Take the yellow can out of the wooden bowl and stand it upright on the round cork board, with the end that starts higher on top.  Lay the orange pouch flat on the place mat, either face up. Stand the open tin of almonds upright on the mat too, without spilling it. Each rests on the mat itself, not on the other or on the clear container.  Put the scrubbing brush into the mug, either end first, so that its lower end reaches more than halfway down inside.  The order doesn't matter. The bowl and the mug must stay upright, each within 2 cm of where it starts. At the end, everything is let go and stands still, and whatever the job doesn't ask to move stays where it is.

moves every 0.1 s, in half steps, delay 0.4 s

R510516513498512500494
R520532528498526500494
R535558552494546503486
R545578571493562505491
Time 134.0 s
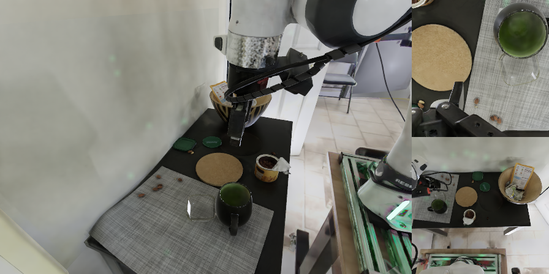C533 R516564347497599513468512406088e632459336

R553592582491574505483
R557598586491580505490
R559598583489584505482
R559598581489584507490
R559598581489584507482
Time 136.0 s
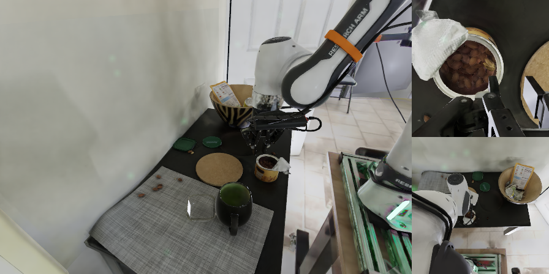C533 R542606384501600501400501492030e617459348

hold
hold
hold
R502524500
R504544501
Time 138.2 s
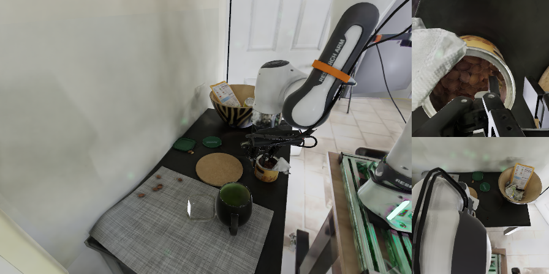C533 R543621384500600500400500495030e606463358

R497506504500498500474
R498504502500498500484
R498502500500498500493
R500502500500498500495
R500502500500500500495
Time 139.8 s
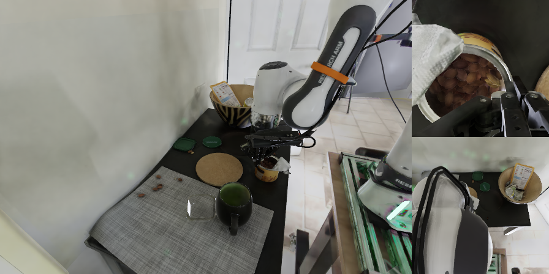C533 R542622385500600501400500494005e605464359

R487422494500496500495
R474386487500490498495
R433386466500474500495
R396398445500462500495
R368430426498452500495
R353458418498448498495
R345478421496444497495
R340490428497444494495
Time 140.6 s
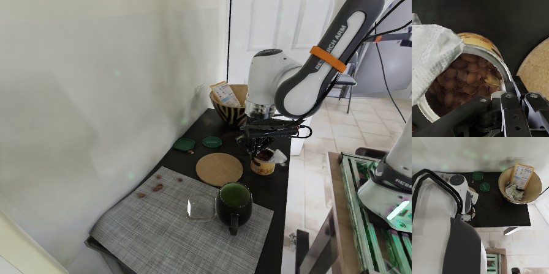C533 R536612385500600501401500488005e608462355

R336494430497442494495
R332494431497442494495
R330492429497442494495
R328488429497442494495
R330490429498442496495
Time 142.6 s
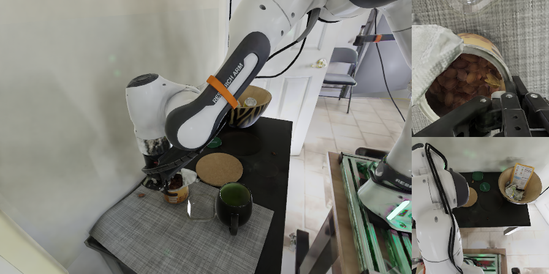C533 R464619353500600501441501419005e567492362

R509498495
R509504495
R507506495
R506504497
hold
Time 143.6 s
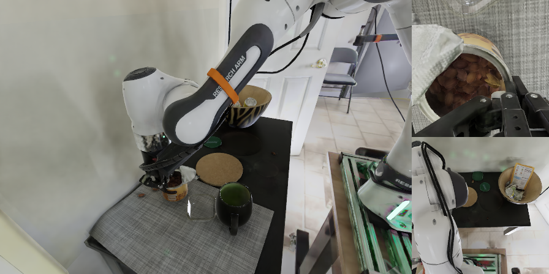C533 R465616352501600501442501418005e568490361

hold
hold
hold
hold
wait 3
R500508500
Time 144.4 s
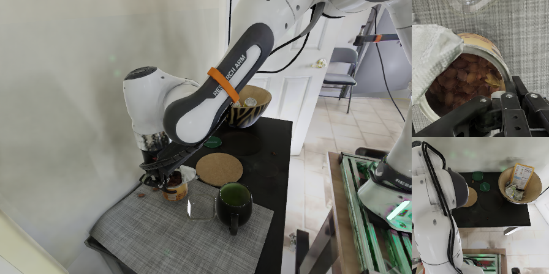C533 R464616353500600501442501418005e568490361

R500516500
R500516500
R498520500
R496524502
R494526503
R493530505
R493534505
R491530507
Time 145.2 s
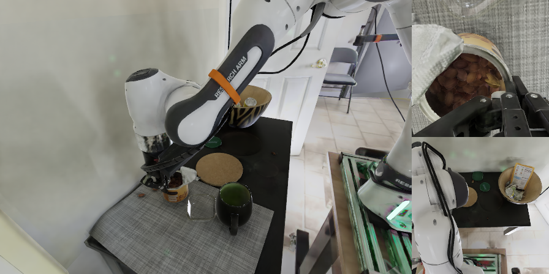C533 R465617352500600500443500418005e568490361

R491524507
R491518507
R491514507
R491512507
R491512505502500500523
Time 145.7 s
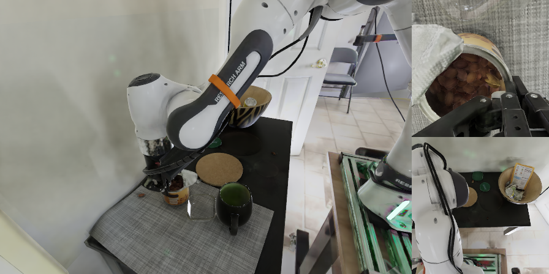C533 R466619352500600499442500418005e567491362

R491510505502500500523
R490506503502500500522
R492504501502500500512
R496504499
hold
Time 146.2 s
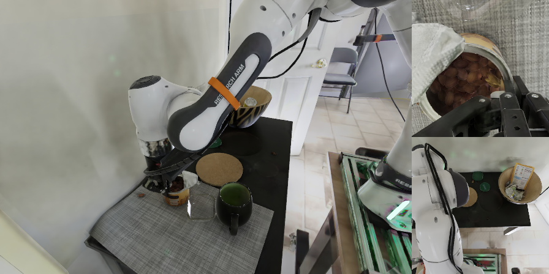C533 R466621352500600499442500418011e566492362

hold
hold
R502498502
R502498502
R504498501
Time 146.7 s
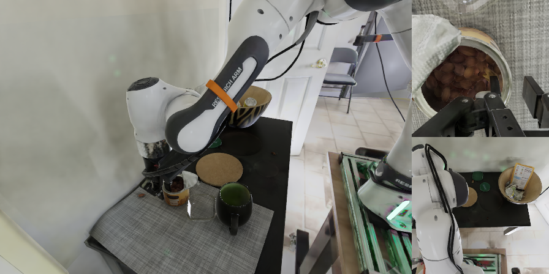C533 R464622352500600500443500418028e566493362

R504498501
R504498499
hold
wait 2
R502472500
R500446500
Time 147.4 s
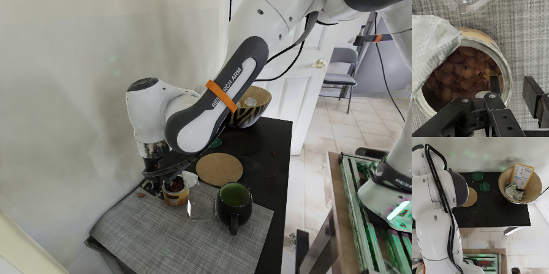C533 R464622353500600500442500418028e566493362

R510402515500502500500
R521368526496508501500
R551366566492520499500
R577380601486530498500
R603406630483536496500
R615426641481538496500
R619434640479538497504
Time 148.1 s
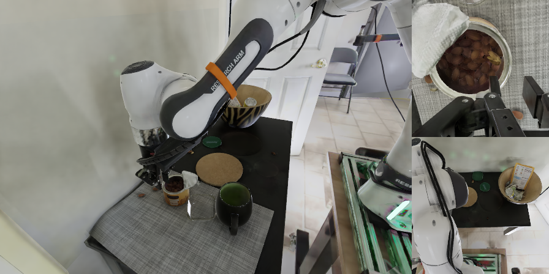C533 R463610356500600502440502420028e570488362

R616436637480538499500
R614438635482538498505
R612438635482538500500
R610444635482538500500
R606450636482540500500
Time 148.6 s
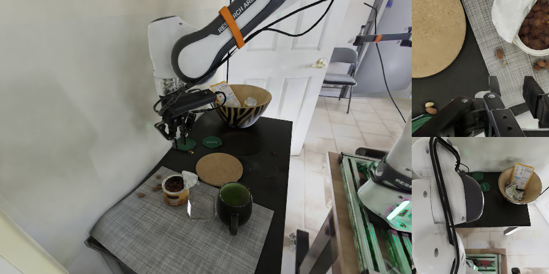C533 R477593383502600494422498438031e583477367

R604460638482540500500
R600468639482538502500
R592474642482538502500
R589480646482536504500
R583488649482536504500
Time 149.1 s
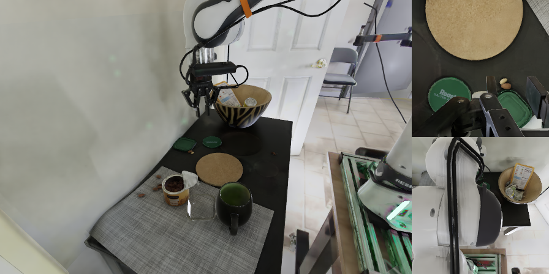C533 R496583413502599486408497462034e594472371

R578498651482536504500
R574508654482536504500
R570516658480534504500
R569518661481534506500
R567520665483536506500
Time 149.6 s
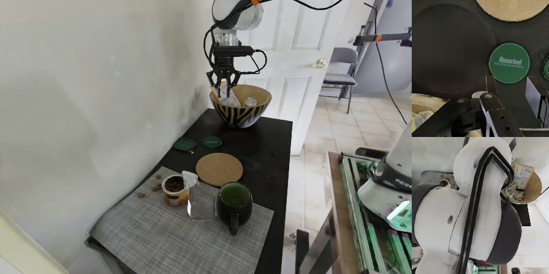C533 R517578442500598479401497488034e600472378

R558526654485532506500
R548532641485530506500
R523542600489522507500
R500550564491514507500
R486540532495508509500
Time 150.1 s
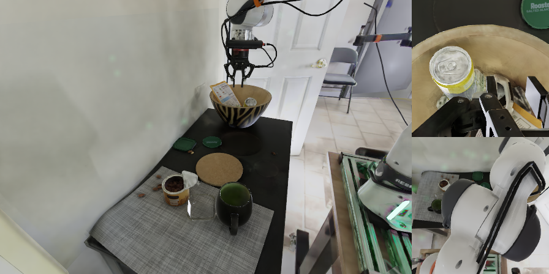C533 R535579471496596472401499512034e601480392

R480524515495504509500
R481508508497504508500
R483500506497504508500
R484500504497504508500
R486502502497502506500
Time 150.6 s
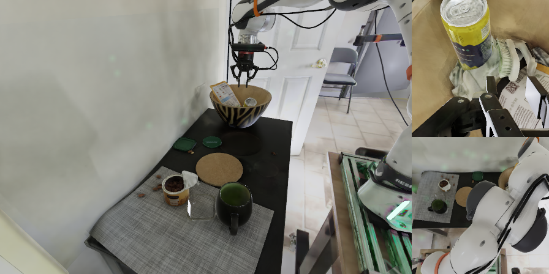C533 R543586486493595468402500522034e601491403

R490504503497502506500
R494506503
R498504502
hold
hold
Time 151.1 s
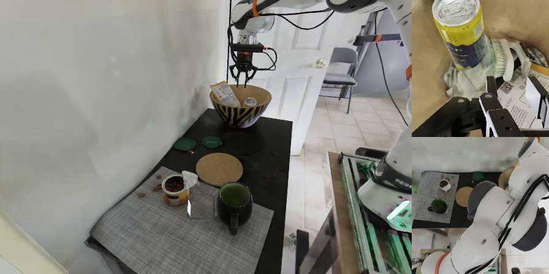C533 R541586486491594468403499523034e601492404

hold
hold
hold
hold
hold
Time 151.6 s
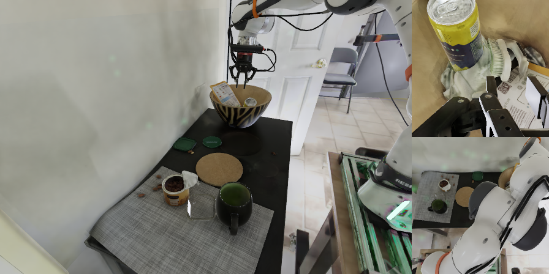C533 R540586487489594467403498525034e601493404

hold
hold
R498522496499500496500
R493544493499502494500
R486572488499504490500
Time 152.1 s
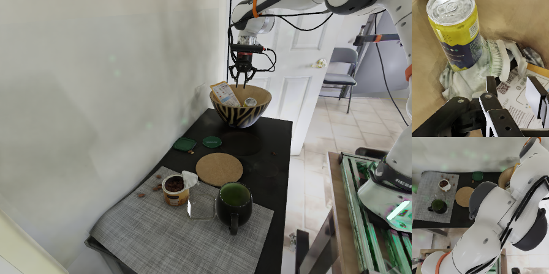C533 R540586487489594467403497524034e601494405

R484588488498506488500
R485576494502506488500
R486570498505506489500
R490558501507506489500
R497546504507506491500
R501544504507504491500
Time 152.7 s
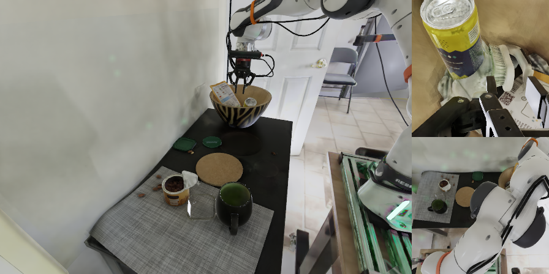C533 R539594484491593464403500524034e599496406

R502540504507504491500
R502538504507504491500
R502532504507504491500
R502530504507504493500
R504530503507504493500
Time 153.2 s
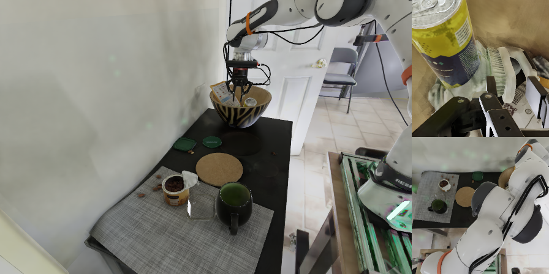C533 R537603483492593463403501525034e597500408

R504530501507504493500
R504530501507502493500
R504524501507502493500
R502518502507502493500
R502514502507502493500
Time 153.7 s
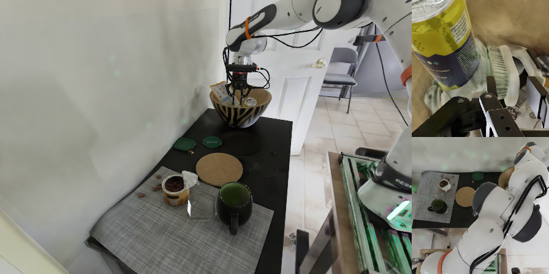C533 R537607483492593463403502526034e597502408

R502510504507502493500
R502510504507502493466
R504510503507502493466
R506510501507502493469
R506506499503502496479
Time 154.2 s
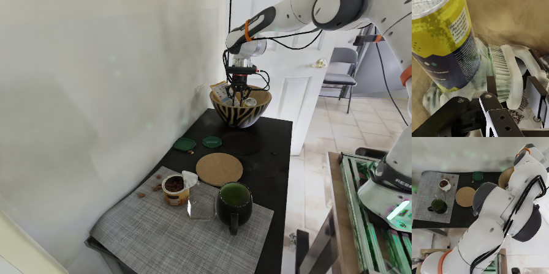C533 R537609483492593463403502526034e596503408

R506504499503502496481
R506504497502500498481
R506504499502500498481
R506504499
R506504499
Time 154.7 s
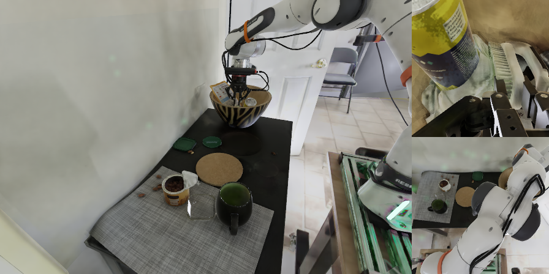C533 R536610483493594466404503527019e596502408

R506504499
R506504499
R504502498
R504502498
R504502498
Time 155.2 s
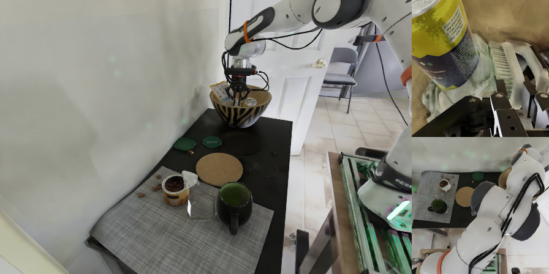C533 R537610483494594467404503527019e595502407

R504502498
R504502498
R502502498
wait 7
R503478496
R505456495
R509426495
R507396495
R506358497
R498328500
R492312499
R488304500503502506490
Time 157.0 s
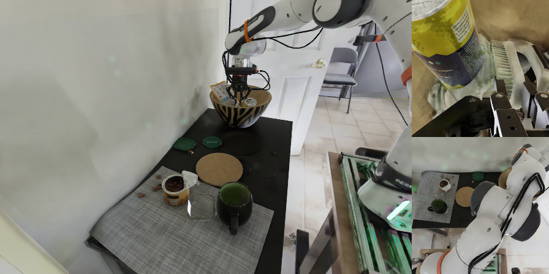C533 R538608483496594466404505526019e596500407

R479324464509498505490
R475346429513496504490
R466394377519492504490
R465432333523488503490
R466460309527486505490
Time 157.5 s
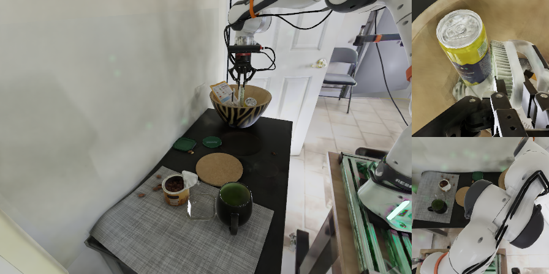C533 R540583481497594465404506526019e599490400

R472472296529486506490
R478474295529488506490
R483472299531488508490
R483470305531488508490
R480470309531488508490
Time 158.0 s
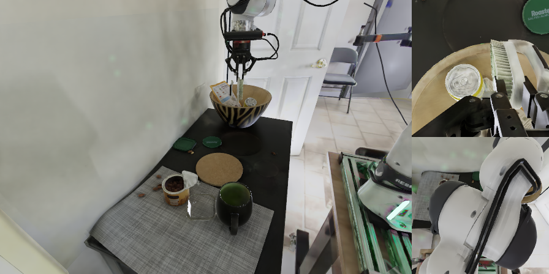C533 R534570459500597474402505519019e603474382

R478468311531488508490
R475468316534488510490
R471468320534488510490
R470468322532488510490
R468468325532488510490
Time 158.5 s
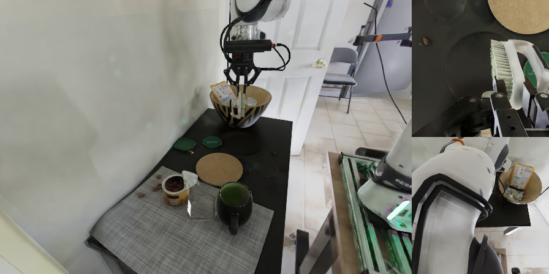C533 R530571422503599488401504510019e615461357

R464466327532488510490
R462466325530488510490
R458468324530488512490
R456470326528486513490
R454474326528486511490
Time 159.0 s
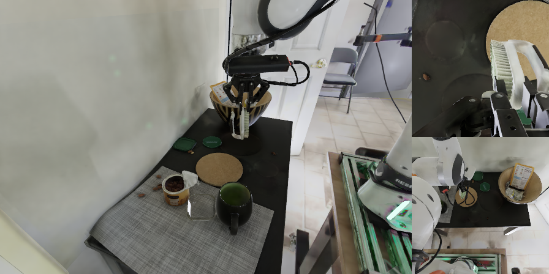C533 R527571386504600504400504500019e627459339

R455502354522488511490
R459530380517492510490
R460542424507496509490
R462548454501498508490
R461528475497500506490
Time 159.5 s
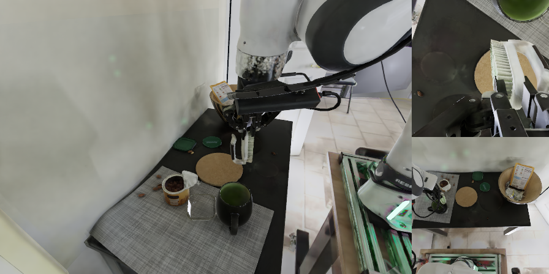C533 R523571353502597522400504491019e633460329

R460508485495500507490
R460492485495500509490
R460482485497500508490
R460478485497500508490
R462478485497500508490
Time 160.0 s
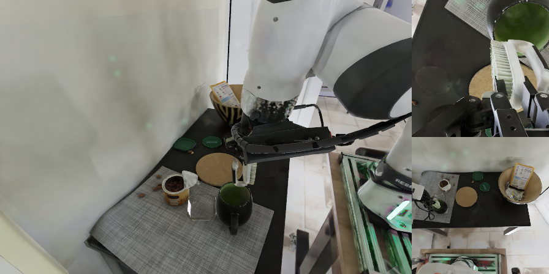C533 R523580342501596529401504488019e630460328

R466480486497500506490
R476486489
R487494492
R495500495
R499504496
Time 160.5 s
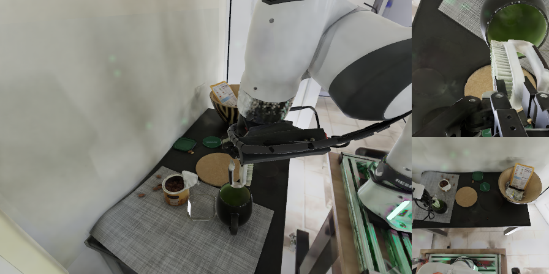C533 R521579342499596529401502488019e628460329

R504504498
R504502498
R504500498
hold
hold
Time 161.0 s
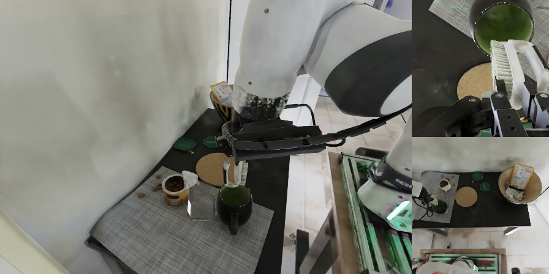C533 R518578341497596528401500488019e627460329

hold
hold
hold
hold
hold
hold
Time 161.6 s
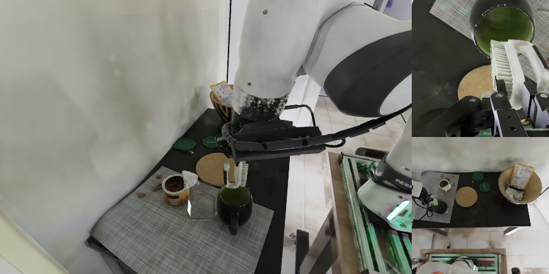C533 R518578340497596527401501488019e626460330

R504516499504500501490
R504536499506500501490
R504560501506500501490
R501580506
R497592508
R495594507
R492574503
R492566499
R492558497
R492552497
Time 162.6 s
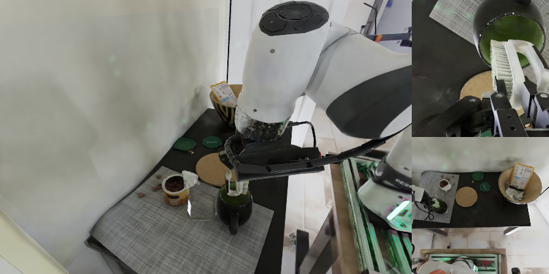C533 R520587340498595530401501489019e621460332

R492548497
R492538497
R492532497
R492528497
R490528497
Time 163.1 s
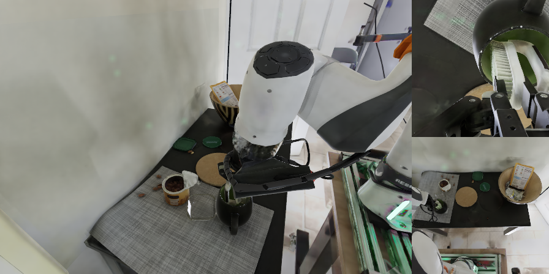C533 R520597341498595531401502489019e612460339

R490528497
R490530497
R488526498
R488520498
R488514500
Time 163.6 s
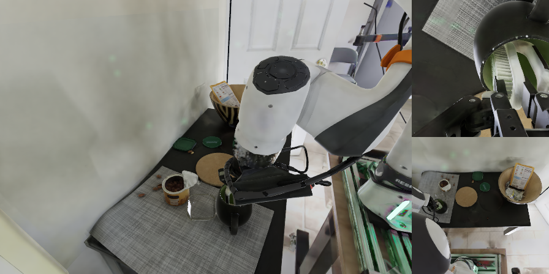C533 R520601341498595530401502489019e608461342

R488512500
R490510501
R490510501498498502514
R492510501498498502511
R496508499498498500511
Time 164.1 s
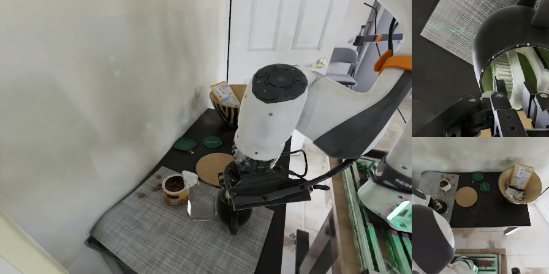C533 R520604340499595530401502489019e606462345

R498504498
hold
hold
hold
hold
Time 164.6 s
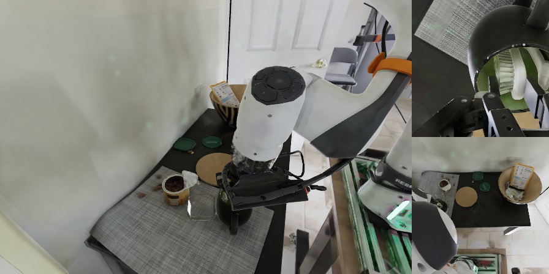C533 R519605340497596530401501488030e604463346

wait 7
R502476500
R502452500
R505412511
R509376523
R525374569510498501510
R540384610514496500510
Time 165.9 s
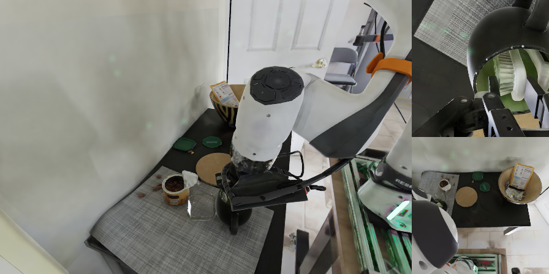C533 R518605340497596529401501488030e605462345

R555414644514494498517
R565440663512494497509
R570460669509496495515
R569472667507496493507
R563480667507494495512
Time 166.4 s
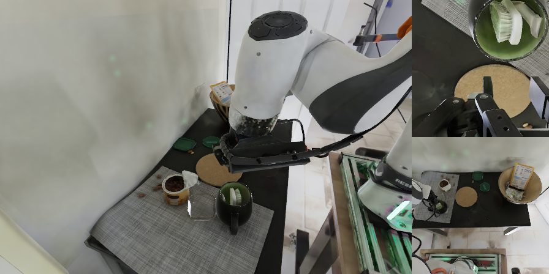C533 R518587349496595530401501487041e620460334

R560484670507492495506
R558490672510492497511
R556494672510492497506
R556500672509492495507
R554506671507492495500
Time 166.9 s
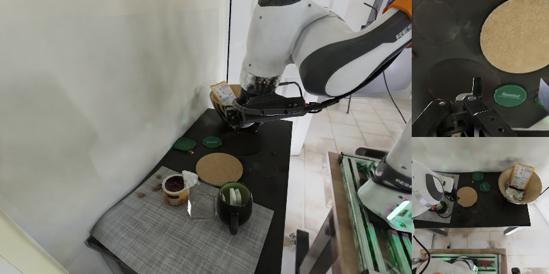C533 R528579381498594535401504484059e629460330

R550516669505492495500
R546522670503492496500
R540528672503492494500
R536532675503492494500
R530532661503494496500
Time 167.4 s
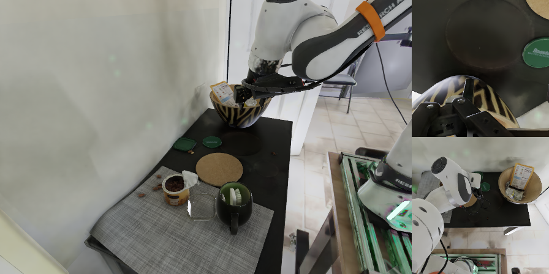C533 R538576413498591541402507480070e628459334

R525534650501494496500
R515530615
R507524588
R499518555
R496512531
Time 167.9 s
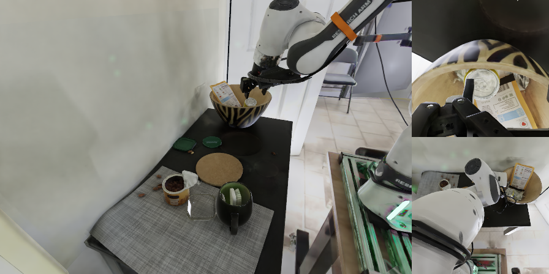C533 R547578443499589545403510477070e622459347

R496510517
R500508512
R501508510
R501508510
R501508510
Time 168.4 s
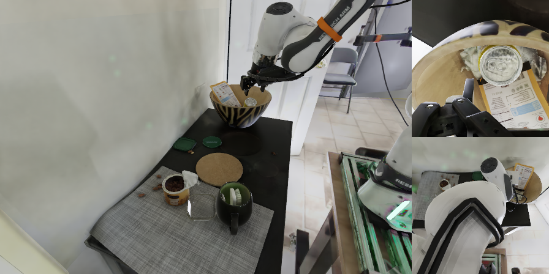C533 R549581455499589545404511476070e618460357

R501506508
R499504504
hold
hold
hold
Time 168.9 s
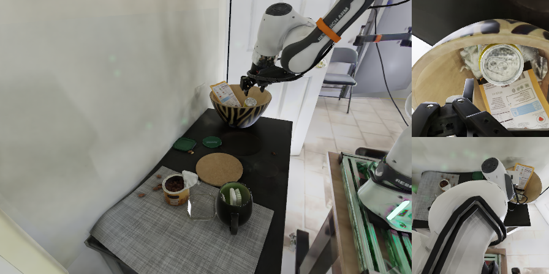C533 R549582456499589545404511475070e618460358

hold
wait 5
R504498499
R503520508
R502540518
R499562526
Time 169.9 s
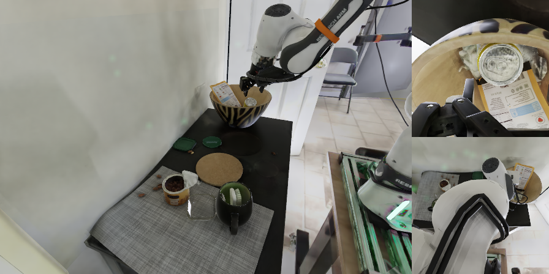C533 R549582457499589545404511475070e618461360

R496574533
R492570531
R490562532
R490552530
R491542525
R493536521
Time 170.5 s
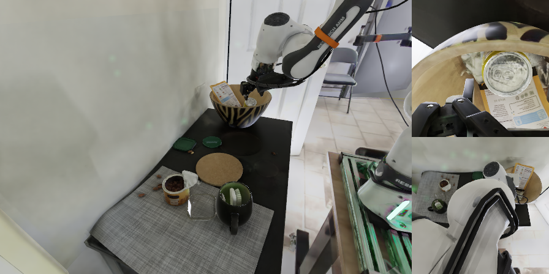C533 R550589459500589546404513474070e616462365

R492526515
R494522513
R494520513
R494522513
R494524513
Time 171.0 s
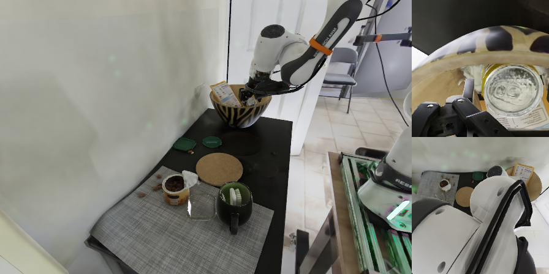C533 R550597463499589545404512474070e613466373

R494524513
R493520509
R493514507
R492510503
R494506503
